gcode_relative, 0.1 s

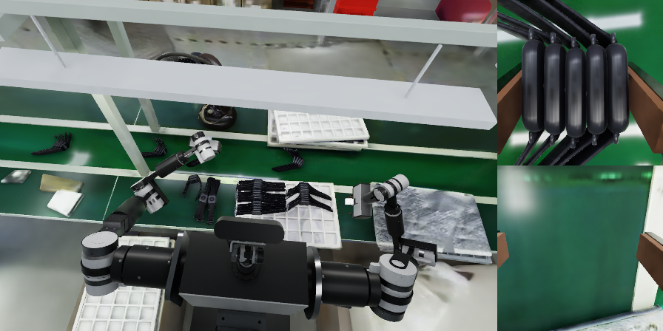R 410 -468 76, 28 2 -96, 96 -2 28, 74. L 655 235 79, 42 -3 -91, -8 -100 -1, 47. Camera -176 0 1246, 55 2 -84, 8 -100 3

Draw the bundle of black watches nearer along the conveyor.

T2 G91 G1 X-0.8 Y-19.1 Z12.8 A-0.3 B0.2 C-0.8 S36.7
